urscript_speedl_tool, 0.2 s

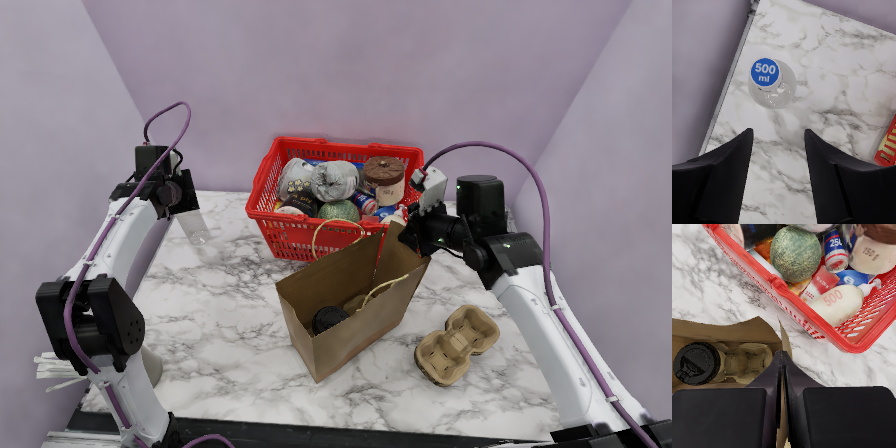R 142 534 422, -55 50 67, 79 6 61, 2. L -399 625 590, -24 65 72, 95 1 31, 51. Camera 833, 0 76 65, 100 -1 0

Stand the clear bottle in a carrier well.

speedl(in_tool([0.000, 0.000, 0.000, 0.00, 0.00, 0.00]), a=5) # right
rq_move(255) # right
speedl(in_tool([0.001, 0.000, -0.002, 0.01, -0.01, 0.02]), a=5) # left
rq_move(107) # left
